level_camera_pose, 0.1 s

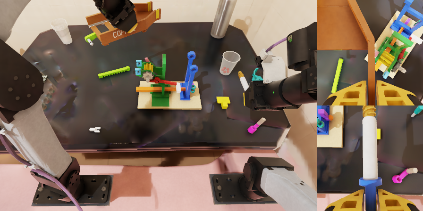R 257 371 278, -4 87 49, 100 3 3, 10. L -78 264 453, 39 87 31, 56 5 -83, 6. Camera 547, 0 82 57, 100 0 0
R564593320496587549600503503010 L481566363539587531556505417006

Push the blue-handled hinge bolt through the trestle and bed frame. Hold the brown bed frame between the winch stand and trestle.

R566593320499587549600501500000 L499568355549587512523500403000
